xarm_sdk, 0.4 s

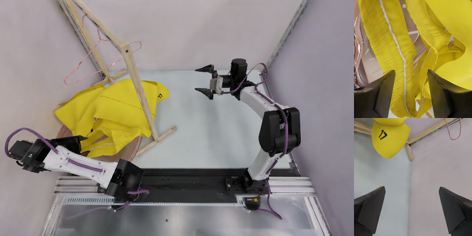R 435 -72 272, 8 99 -8, 55 3 83, 85. L 124 412 220, 54 19 -82, 82 11 57, 51. Camera -121 3 852, 51 3 -86, 1 -100 -3
right.set_servo_cartesian([434.7, -72.0, 272.0, 95.7, -33.1, 172.5])
right.set_gripper_position(836)
left.set_servo_cartesian([124.3, 412.0, 219.6, 145.4, -5.3, 101.3])
left.set_gripper_position(501)

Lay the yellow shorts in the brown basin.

right.set_servo_cartesian([434.8, -72.0, 271.8, 95.7, -33.1, 172.4])
right.set_gripper_position(834)
left.set_servo_cartesian([152.8, 397.2, 301.1, 129.4, 0.1, 99.2])
left.set_gripper_position(540)
